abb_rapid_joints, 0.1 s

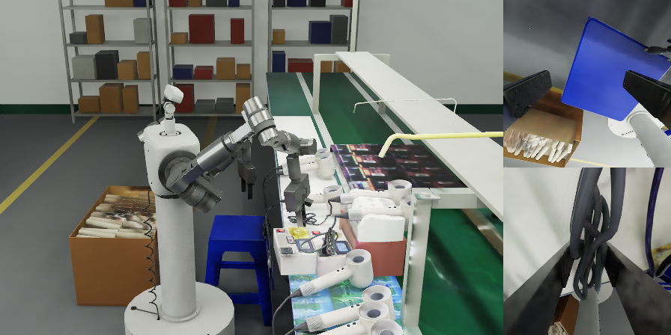R joints 47 60 -48 -101 119 63 92, 419 -415 26, 17 -3 -99, -67 -74 -9, 32. L joints -118 -87 105 -109 -12 135 -21, 477 431 -194, 2 1 -100, 1 -100 -1, 94. Torso joints 0. Base. Camera -387 -2150 947, 31 89 -34, 95 -33 0
T_ROB_R: MoveAbsJ [46.8,59.6,-48.0,-100.9,119.0,62.6,91.7], vmax, fine, tool0;
T_ROB_R: g_MoveTo 32.4;
T_ROB_L: MoveAbsJ [-118.3,-87.4,104.9,-109.1,-11.6,134.8,-21.1], vmax, fine, tool0;
T_ROB_L: g_MoveTo 94.0;
Set_torso [0.0];
Set_base [0.0,0.0,0.0];

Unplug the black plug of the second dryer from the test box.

T_ROB_R: MoveAbsJ [46.8,59.6,-47.9,-100.9,118.9,62.6,91.7], vmax, fine, tool0;
T_ROB_R: g_MoveTo 52.0;
